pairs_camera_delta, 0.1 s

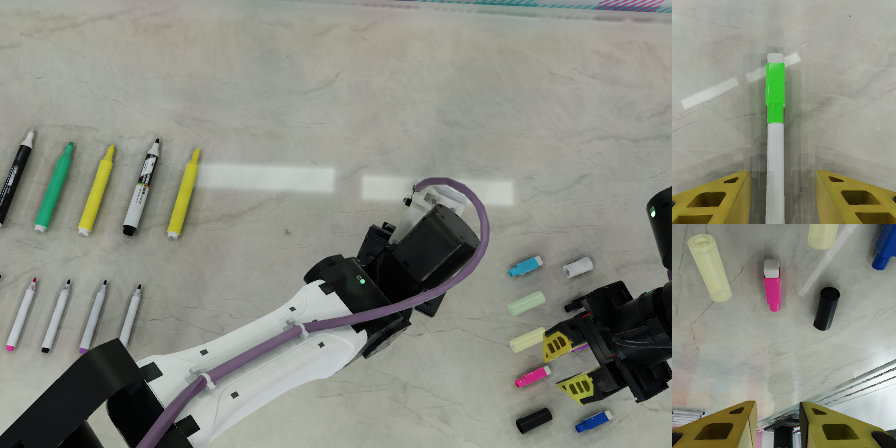R 225 144 647, -47 49 73, 39 86 -33, 21. L 94 31 771, 28 -23 93, 89 43 -16, 31. Camera 755, 0 -35 -94

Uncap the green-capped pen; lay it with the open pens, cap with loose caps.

R: position x=+0 y=+0 z=+0 rotation rx=+0.1 ry=+0.1 rz=-0.1 grip=-1 | L: position x=-8 y=+9 z=+9 rotation rx=-1.4 ry=-0.7 rz=+0.8 grip=+1
